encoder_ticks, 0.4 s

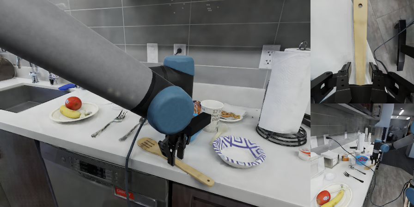R joints -210 -73 110 -127 -90 66, 534 -150 25, 1 0 -100, -99 10 -1, 35. Camera 153 -386 390, 71 59 -39, 64 -77 -1
-338,1213,3298,607,1025,2801,35

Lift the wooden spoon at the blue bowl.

-338,1215,3296,609,1026,2800,0
